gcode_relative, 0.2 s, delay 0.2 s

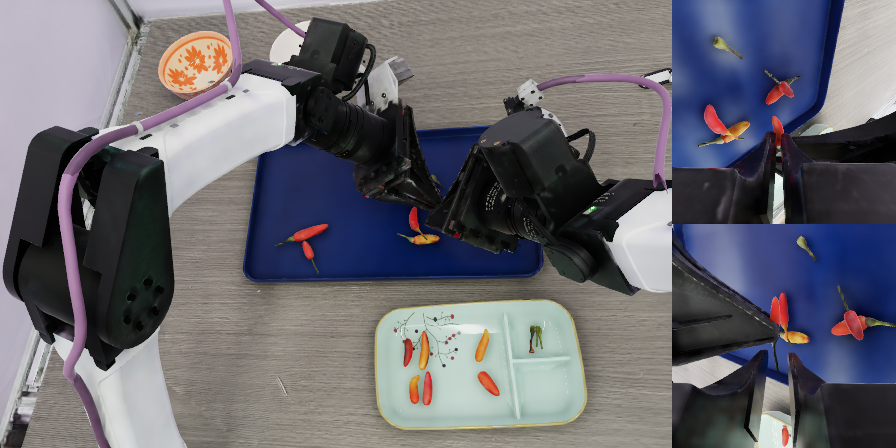R 332 40 63, 54 54 -65, -2 -76 -64, 17. L 364 56 64, 9 -65 -76, 1 -76 65, 5. Camera 0 0 704, 44 22 -87, 10 -97 -20

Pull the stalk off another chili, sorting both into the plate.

T1 G91 G1 X-8.0 Y-3.9 Z3.1 A0.0 B0.0 C0.0 S0.0
T2 G91 G1 X1.2 Y0.2 Z0.5 A0.3 B0.0 C0.1 S3.7
